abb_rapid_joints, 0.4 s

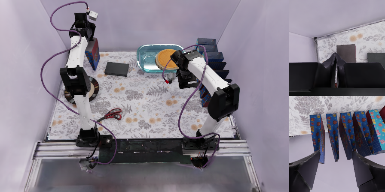R joints 25 98 91 -80 21 -68, 313 -259 195, 18 -33 -93, 98 8 16, 69. L joints 5 124 127 -36 -3 23, 588 380 259, 83 12 -55, -9 -93 -35, 2. Camera -220 27 942, 49 0 -87, 2 -100 1
T_ROB_R: MoveAbsJ [25.5,98.5,90.8,-80.5,21.5,-67.7], vmax, fine, tool0;
T_ROB_R: g_MoveTo 69.1;
T_ROB_L: MoveAbsJ [4.9,123.9,126.9,-35.9,-2.5,23.2], vmax, fine, tool0;
T_ROB_L: g_MoveTo 1.7;

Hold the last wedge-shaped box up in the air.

T_ROB_R: MoveAbsJ [23.2,99.3,93.9,-80.3,13.1,-71.1], vmax, fine, tool0;
T_ROB_R: g_MoveTo 69.5;
T_ROB_L: MoveAbsJ [2.4,118.5,126.3,-33.5,10.9,24.8], vmax, fine, tool0;
T_ROB_L: g_MoveTo 0.0;
